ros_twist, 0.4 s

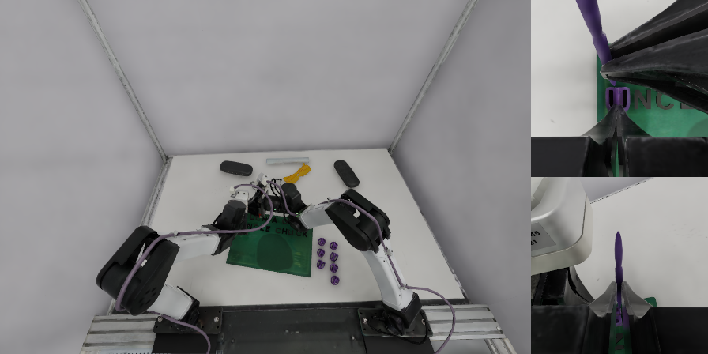R 358 159 95, 22 97 -5, 94 -23 -24, 6. L 319 170 41, 75 -11 -65, -15 -99 -1, 1. Camera -115 52 825, 64 3 -76, 1 -100 -3

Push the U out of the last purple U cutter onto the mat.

right_twist: {linear: {x: -0.021, y: 0.006, z: -0.015}, angular: {x: 0.01, y: -0.01, z: 0.00}}
right_gripper: {position: 0.000}
left_twist: {linear: {x: -0.001, y: 0.001, z: -0.010}, angular: {x: 0.00, y: 0.01, z: -0.01}}
left_gripper: {position: 0.000}
